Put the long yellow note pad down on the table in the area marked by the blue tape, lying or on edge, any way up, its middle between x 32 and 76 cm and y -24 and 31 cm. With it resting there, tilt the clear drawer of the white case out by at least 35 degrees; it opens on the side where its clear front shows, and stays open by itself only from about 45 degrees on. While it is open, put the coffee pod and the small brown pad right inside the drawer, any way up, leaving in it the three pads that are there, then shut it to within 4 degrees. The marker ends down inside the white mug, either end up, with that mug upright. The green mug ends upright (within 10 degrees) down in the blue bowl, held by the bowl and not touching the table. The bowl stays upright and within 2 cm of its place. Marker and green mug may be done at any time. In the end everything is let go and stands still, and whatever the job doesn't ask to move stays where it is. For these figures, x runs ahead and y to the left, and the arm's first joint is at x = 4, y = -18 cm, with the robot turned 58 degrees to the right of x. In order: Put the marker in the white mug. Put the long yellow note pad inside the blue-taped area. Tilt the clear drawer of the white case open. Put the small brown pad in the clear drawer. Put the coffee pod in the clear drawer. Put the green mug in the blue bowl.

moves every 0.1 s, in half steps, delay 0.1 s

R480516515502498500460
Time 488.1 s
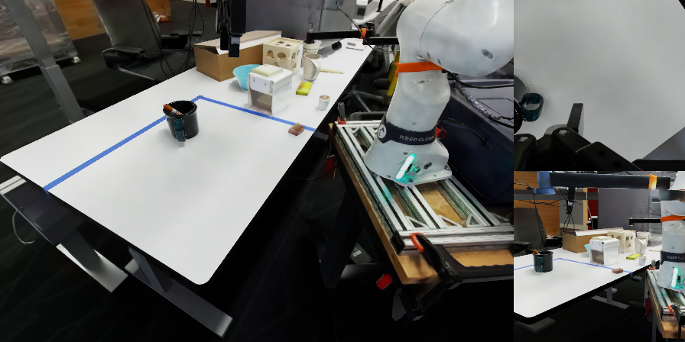C541 R485545393491598485529488405089e606449394

R460530531504494499460
R439544546506492499460
R424552558508488497460
R415554563508488497466
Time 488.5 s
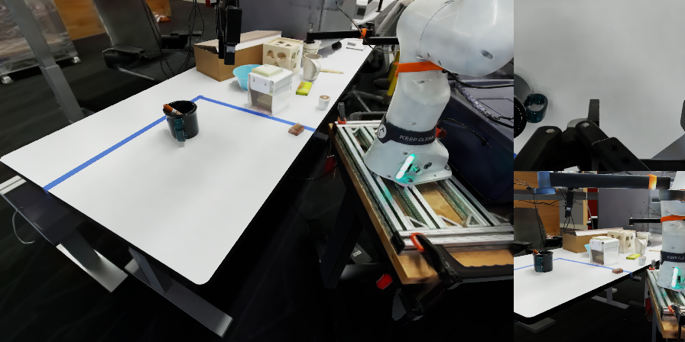C541 R482549396492599486530489405060e601448394

R426542553508490499476
R425542550508488499487
R422540552508488499500
R418544556508488499500
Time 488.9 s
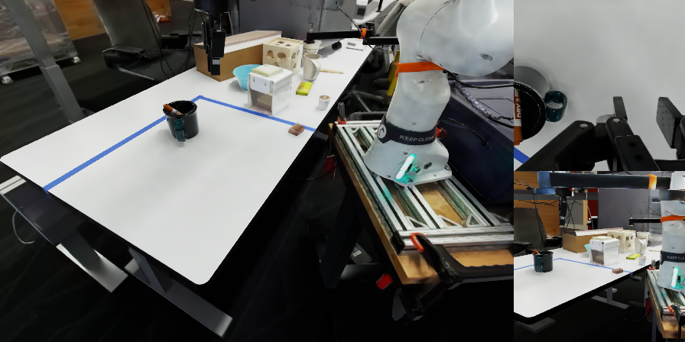C541 R472557404494599489534492406032e587449394

R429536549506490499500
R425540548506488499500
R423542550504488499500
R416544555504488501500
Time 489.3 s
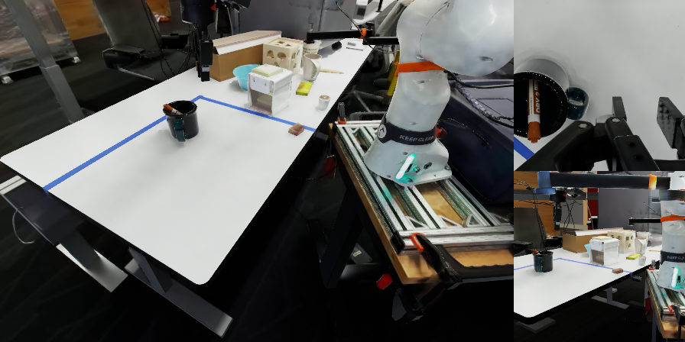C541 R464563410497600493538495408032e575451393

R425538546504490501500
R423540548504490501500
R421542548504490501500
R414546553504490501500
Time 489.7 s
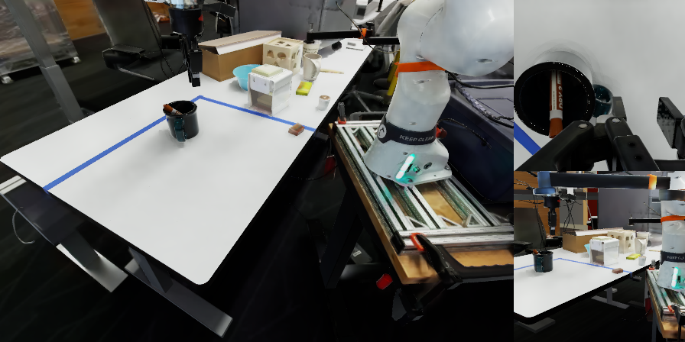C541 R456569417498600496542497409032e563454393

R425538544502490500500
R427538545502490500500
R430534539502492500500
R435530536502492500500
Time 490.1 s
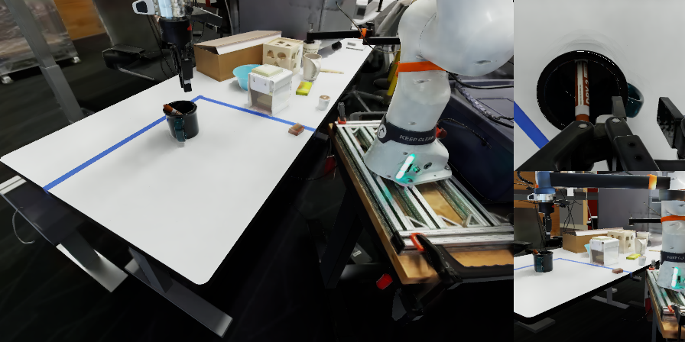C541 R448575423500600498545499411032e553459393

R441526530500492500500
R450520526500492500500
R457514520498494500500
R463510517
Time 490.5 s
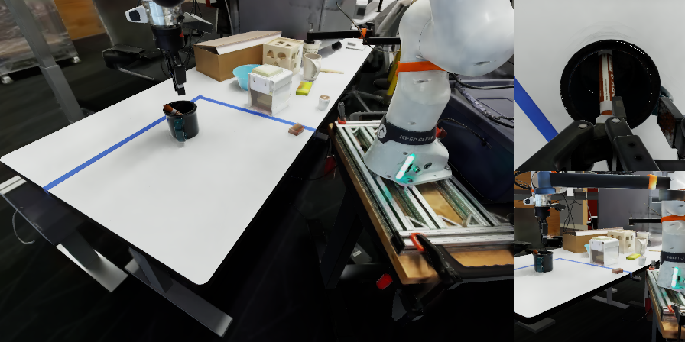C541 R443579428500600501547500412032e547463393

R468508514
R472506510496494499500
R475506509496494499500
R475506507496494499500
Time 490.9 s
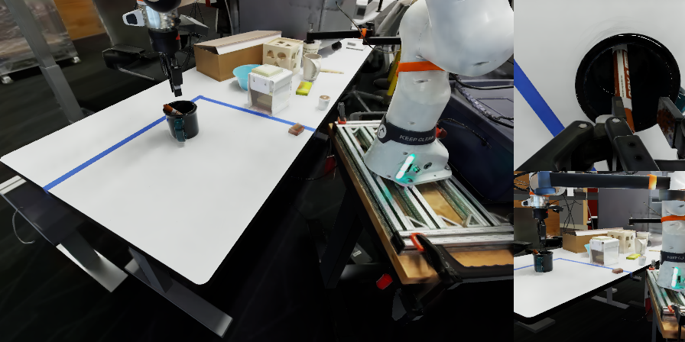C541 R440581430500600501548501412032e543466394

R477504505
R482500502
R486498498
R488496496
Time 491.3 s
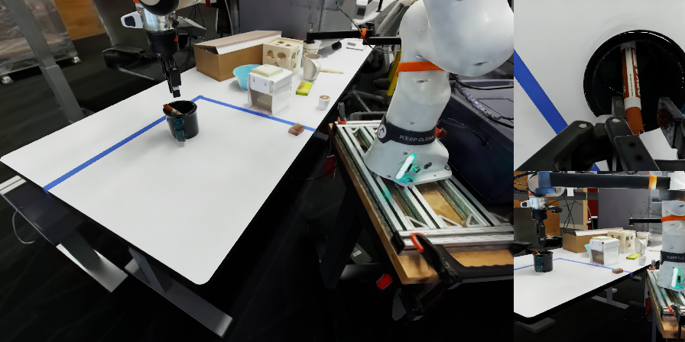C541 R438582431500600502549502413032e542467394

R490496497
R490496497
R492496499
R494498499
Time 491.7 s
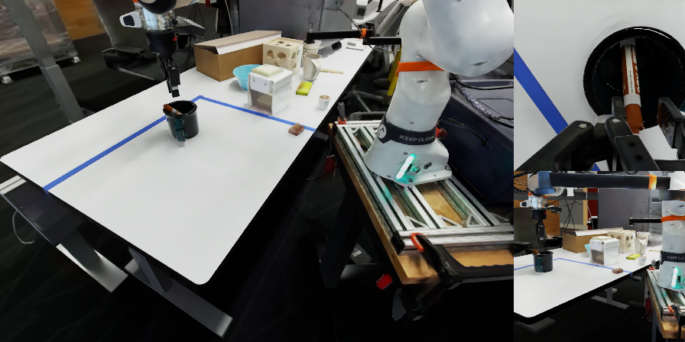C541 R438582431500600500550500413032e541468394

R496500499
hold
hold
hold
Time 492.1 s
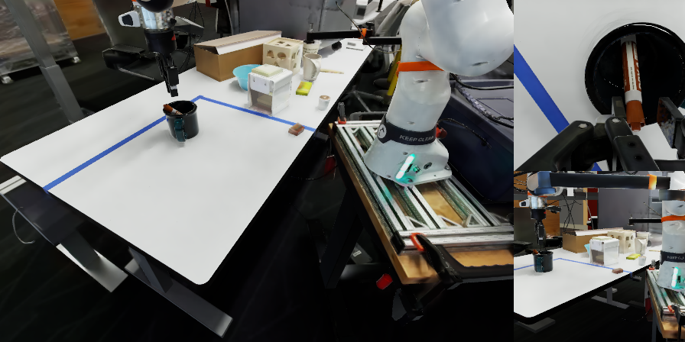C541 R437582431500600499550499414032e541468395

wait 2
R504528499
R507550495
R507568495
R504556497
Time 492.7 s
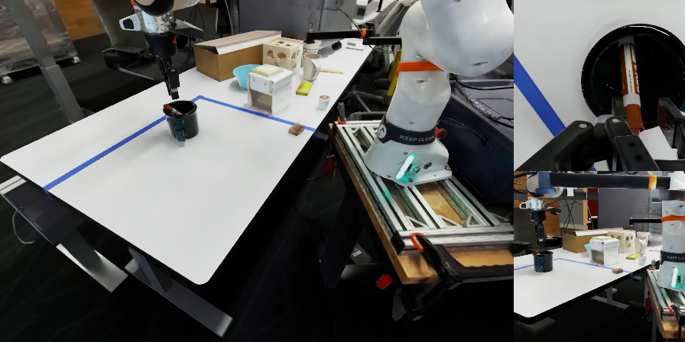C541 R438586430502600499550498413032e539470395

R502550500
R500542502
R500536502503500506500
R500534502503500504500
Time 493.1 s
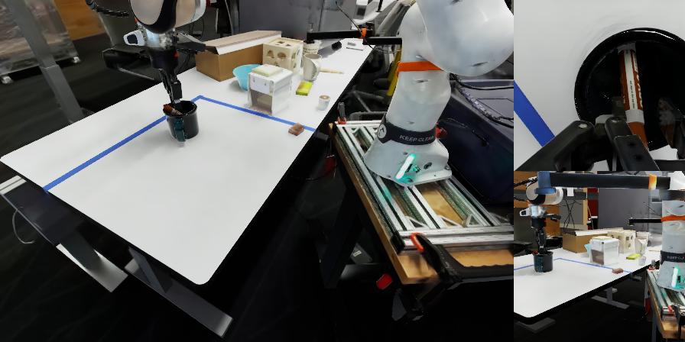C541 R438592430503600499550498413032e537472395

R500530502
R500526500
R498524502501500506500
R498522502501500506500
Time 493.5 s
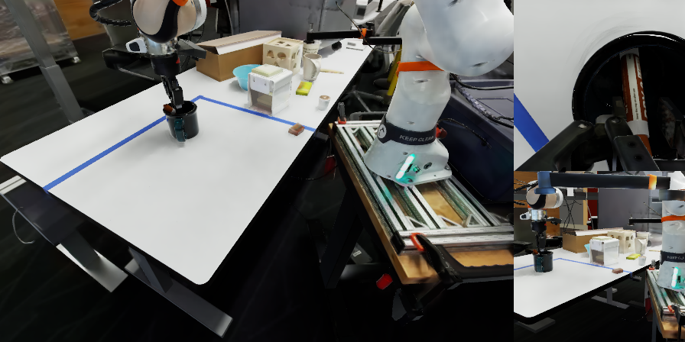C541 R438597430503600499550498414032e535474395

R498522502501500506500
R500518502501500506500
R500512502503500506500
R500508502503500506500
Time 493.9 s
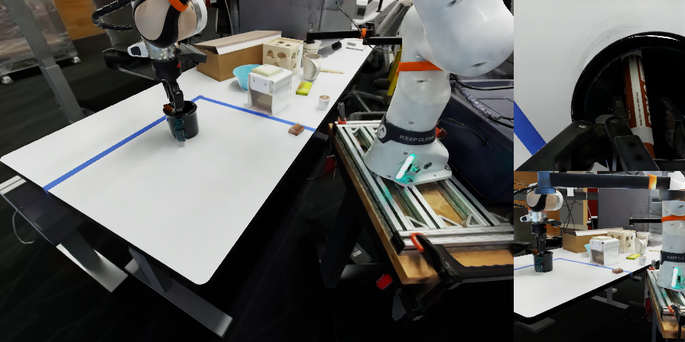C541 R438599430503600499550498413032e534475395

R500504500
hold
hold
hold
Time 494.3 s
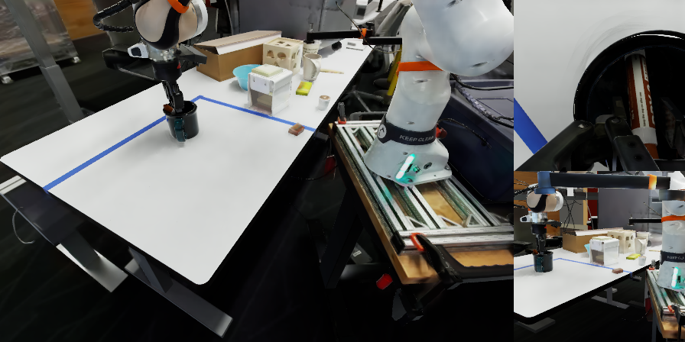C541 R437600430501600499550499413032e534475395

R504500499
R504496499
R504492497
R503492496
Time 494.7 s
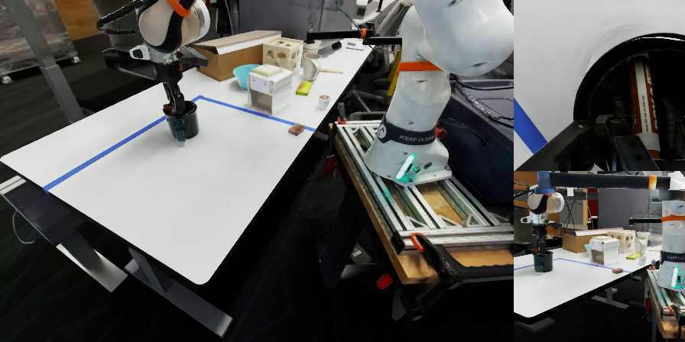C541 R438601430500600500550500413032e534475395

R503492496
R502496498
hold
hold
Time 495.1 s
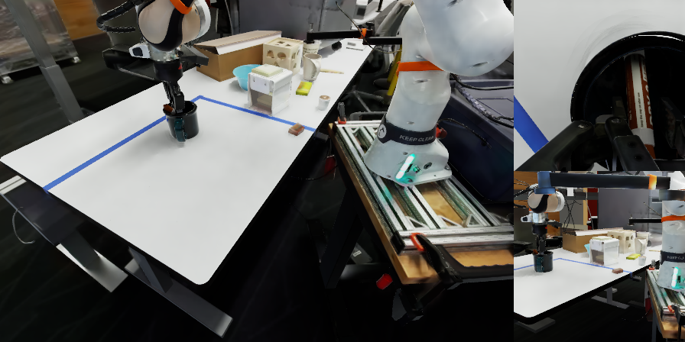C541 R438600430500600500550500413032e535474395

hold
hold
hold
R500500502500500498469
R500500502500500498469
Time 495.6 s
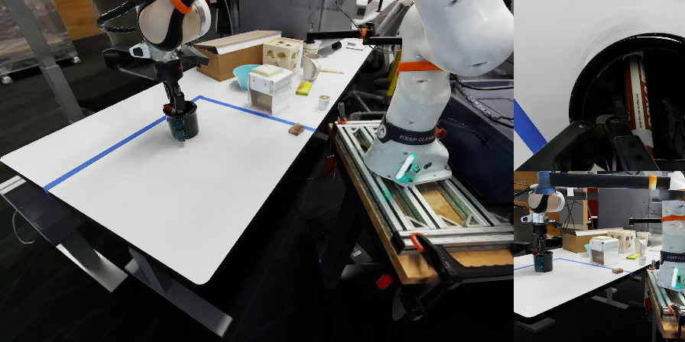C541 R438600429500600500550500413031e535474395

R500500502500500498471
R500500502500500498482
R500500502500500498484
R500500502500500498484
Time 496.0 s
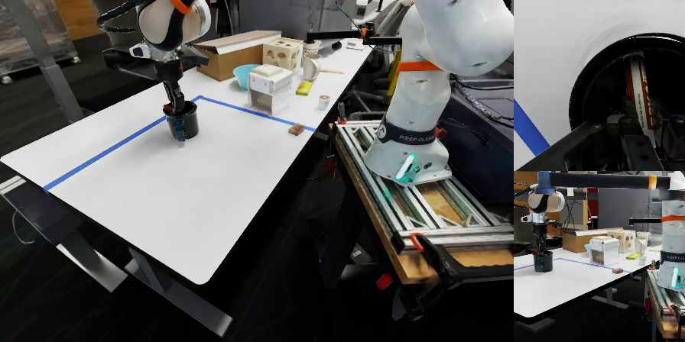C541 R438600429500600500550500413017e535474395

R500500502500500498484
hold
hold
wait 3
R497502504
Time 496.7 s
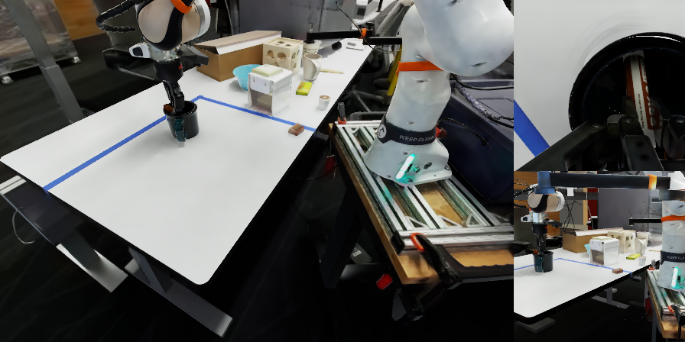C541 R438599429500600499550499413017e535474395

R498504502
R498504502
R498504502
hold
hold
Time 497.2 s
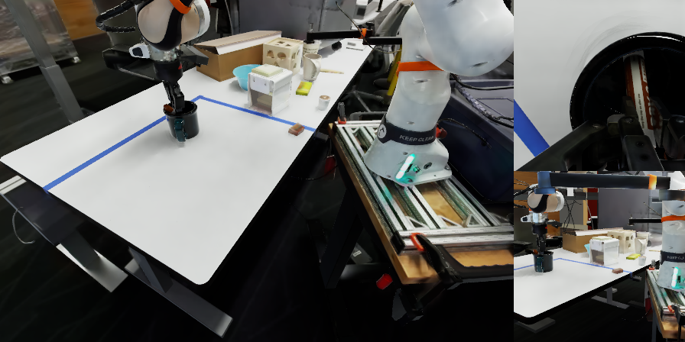C541 R438600430501600500550499413017e535474395

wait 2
R498486500
R496470497
R493440495
R491414493
R493382491500506500490
R497360490500512500490
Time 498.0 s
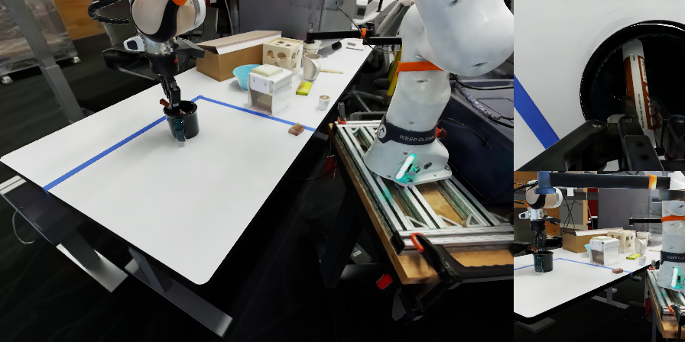C541 R435592430501600500551500414017e536472394

R514360498501538494490
R531370506501564490490
R542394516506582487490
R547414523508592485490
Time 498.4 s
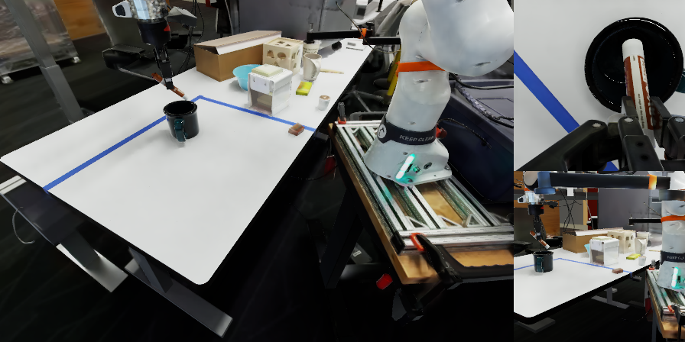C541 R437574431504600501534499406017e541468394

R558410532516588486490
R569400540524582487490
R577382545531562496490
R583368545534544503490
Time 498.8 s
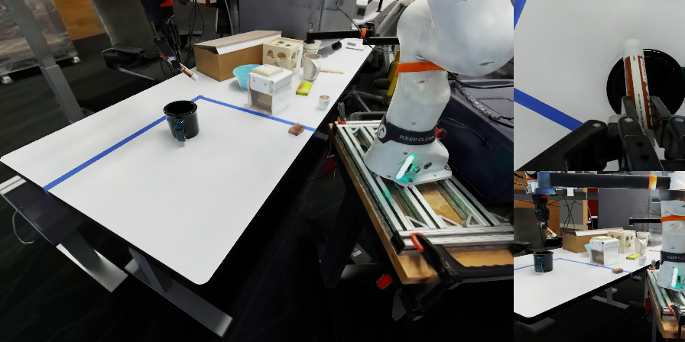C541 R445559439514599509488511401017e546464392

R576386532531552510490
R574410520528568518490
R567438509523582523490
R560456504521588525490
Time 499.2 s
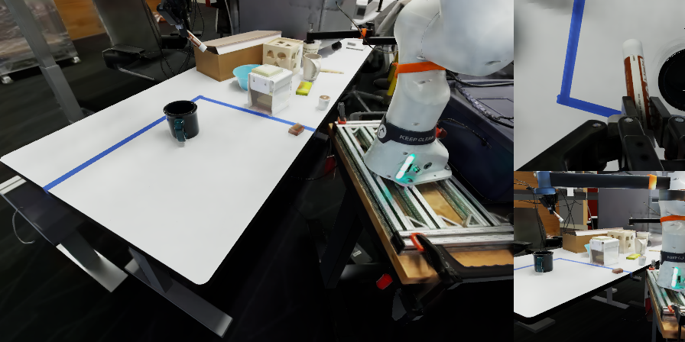C541 R453542446513596523458527413017e555458392

R552466501517590526490
R546468500516590528490
R542470500516590530490
R542470500516590532490
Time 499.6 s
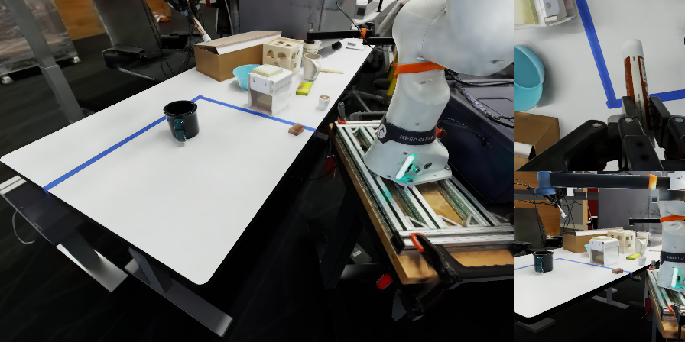C541 R457535449512595528420527446017e562455392

R541472497514590534490
R541472495514588534490
R539474495512584534490
R537478493510582534490
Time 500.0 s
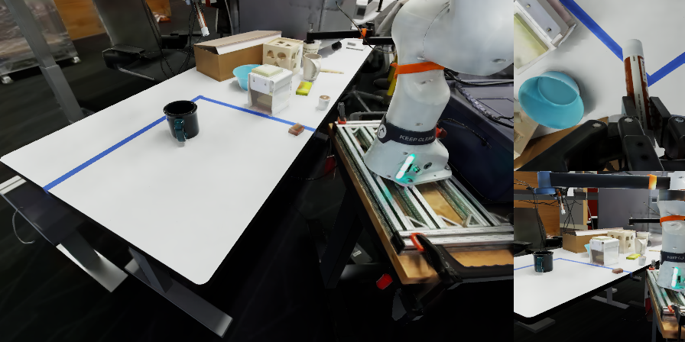C541 R461530452510594533402514490017e567453393

R536484491506568527490
R532488490505556523490
R526496485502534514490
R521502483499518510490
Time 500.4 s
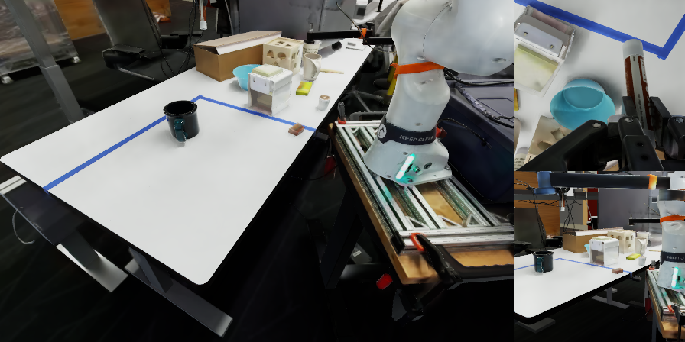C541 R463527453509593534402503519017e570452394

R519506482497508506490
R517506482
R517506482
R515506482
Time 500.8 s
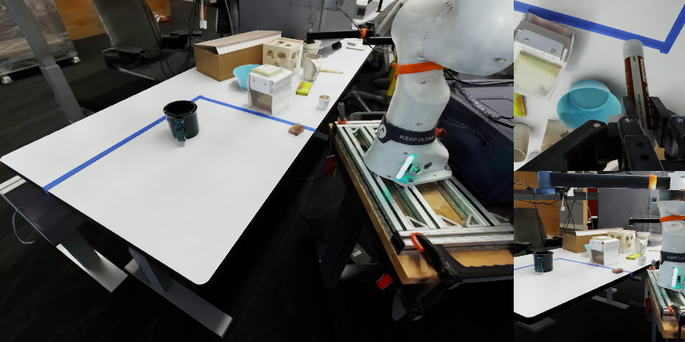C541 R463527453509593534403501525017e572451394

R512504485
R508502489
R503500494
hold
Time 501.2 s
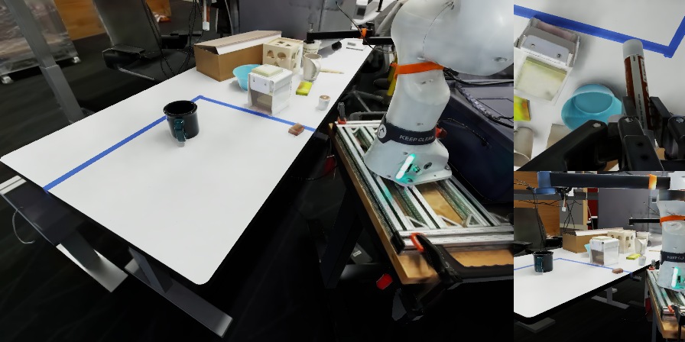C541 R466527451509594533403501525017e574451395

R494502499
R492502501
R494502503
R495502505
